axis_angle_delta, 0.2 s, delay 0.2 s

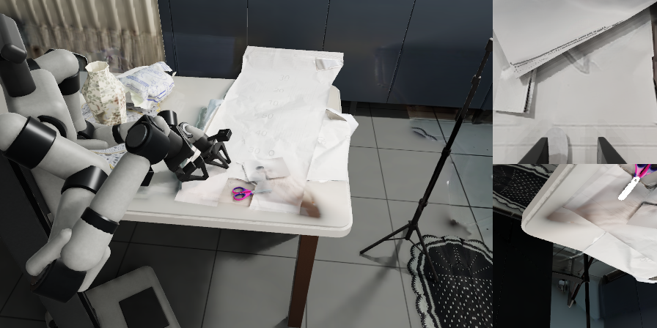R 280 -258 319, 56 -1 -83, 2 100 1, 89. L 489 1 18, 52 -50 -69, -71 -71 -2, 23. Camera 23 -939 985, 37 64 -68, 87 -50 0

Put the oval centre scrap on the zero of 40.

right gripper: 8.9
left position: 0.5 0.7 0.7; rotation: 0.69 0.55 0.46 0.9; gripper: 2.5
